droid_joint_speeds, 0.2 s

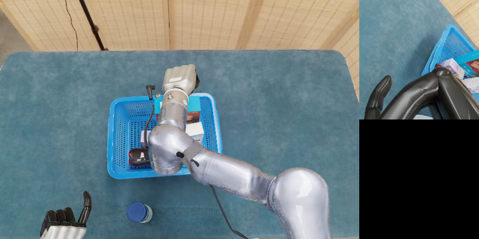R joints 98 -96 47 -59 31 68 -104, 550 -11 211, -2 26 -97, 100 9 0, 93, tips -41 72 130, -48 150 129, -45 78 79, -57 79 65, -69 78 49. L joints -3 -91 10 -87 122 103 81, 253 246 193, 76 -3 -65, 46 -69 56, 83, tips 19 78 132, 33 148 137, 36 77 86, 48 79 70, 62 79 57. Camera 214 -17 842, 39 1 -92, 2 -100 0

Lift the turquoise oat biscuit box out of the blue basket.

[-0.01, -0.07, -0.03, 0.07, -0.05, -0.05, 0.04, 0.11, 0.000, 0.000, 0.000, 0.000, 0.000, 0.000, 0.000, 0.000, 0.000, 0.000, 0.000, 0.000, 0.000, 0.000, 0.000, 0.00, 0.00, 0.00, 0.00, 0.00, 0.00, 0.00, 0.10, 0.000, 0.000, 0.000, 0.000, 0.000, 0.000, 0.000, 0.000, 0.000, 0.000, 0.000, 0.000, 0.000, 0.000, 0.000]
